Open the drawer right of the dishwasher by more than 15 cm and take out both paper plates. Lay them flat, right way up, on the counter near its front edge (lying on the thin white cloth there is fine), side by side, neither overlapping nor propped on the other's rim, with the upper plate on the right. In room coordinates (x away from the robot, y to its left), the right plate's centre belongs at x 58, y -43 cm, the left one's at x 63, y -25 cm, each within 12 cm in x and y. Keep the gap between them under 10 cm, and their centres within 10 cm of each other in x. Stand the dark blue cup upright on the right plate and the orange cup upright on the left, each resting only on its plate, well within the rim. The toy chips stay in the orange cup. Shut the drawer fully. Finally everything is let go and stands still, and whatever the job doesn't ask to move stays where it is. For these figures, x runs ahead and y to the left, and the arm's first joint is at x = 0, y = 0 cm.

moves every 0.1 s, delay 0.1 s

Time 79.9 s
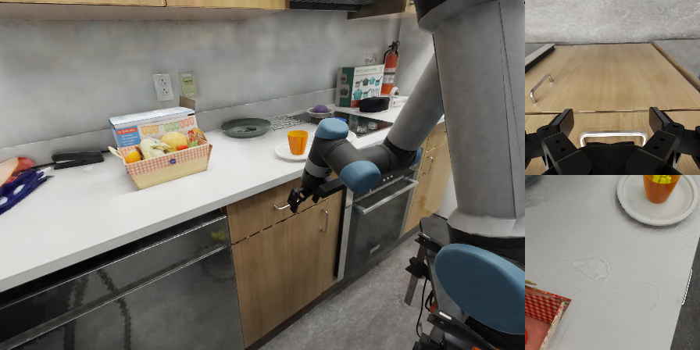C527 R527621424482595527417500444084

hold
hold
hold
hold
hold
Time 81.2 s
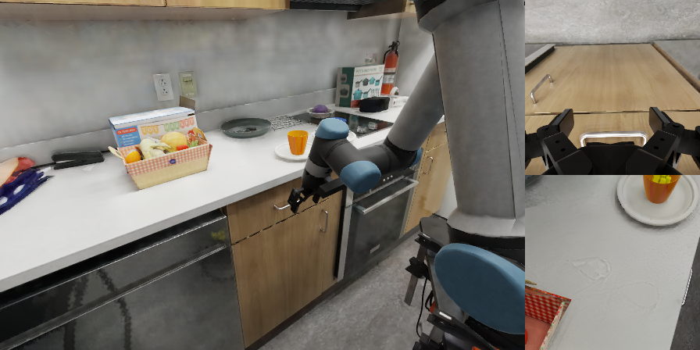C527 R527621424482595526417500444084

done
